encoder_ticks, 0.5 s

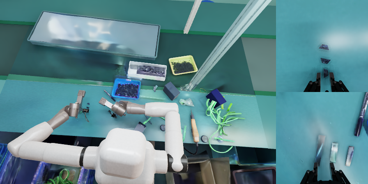R joints 72 4 -99 -89 117 54 -48, 318 138 57, 12 24 -96, 87 -48 -2, 26. L joints -59 85 90 -115 -112 40 36, 332 379 30, 26 -1 -97, -4 -100 -1, 19. Camera 23 -46 1250, 38 1 -93, 6 -100 1
2864,2089,927,1033,3380,2667,1502,26,1375,3020,3074,736,771,2500,2462,19

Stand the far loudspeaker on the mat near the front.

2980,2389,933,770,3444,2684,1511,70,1322,3085,3027,771,982,2617,2191,20
